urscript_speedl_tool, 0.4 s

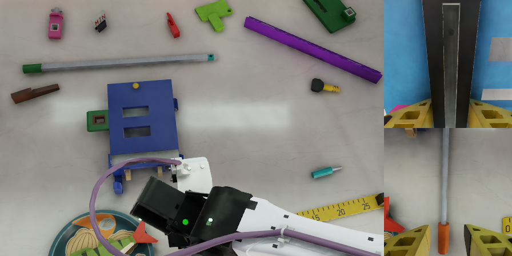R 29 782 183, -8 95 31, 99 3 17, 29. L -471 784 337, -4 100 3, 52 0 85, 28. Camera 859, 4 91 41, 100 -4 0

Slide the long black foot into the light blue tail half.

speedl(in_tool([0.037, 0.010, -0.055, 0.60, 0.04, -0.38]), a=5) # right
rq_move(174) # right
speedl(in_tool([-0.002, -0.003, 0.000, 0.00, 0.00, 0.00]), a=5) # left
rq_move(255) # left
